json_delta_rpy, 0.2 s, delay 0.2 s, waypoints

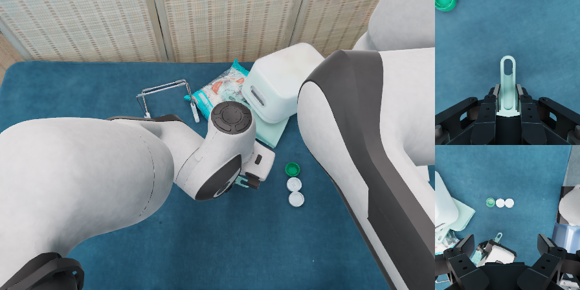R 323 -244 368, -5 0 -100, -100 -3 5, 85. L 358 -85 68, -3 -3 -100, -88 48 1, 20. Camera 134 -41 858, 37 -1 -93, -7 -100 -1

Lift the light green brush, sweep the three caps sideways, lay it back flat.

{"right": {"position": {"x": -0.3, "y": 0.1, "z": 0.5}}, "left": {"position": {"x": 5.9, "y": -2.1, "z": -23.4}, "rotation": {"roll": 1.4, "pitch": -1.0, "yaw": 0.0}, "grip": 0.01}}
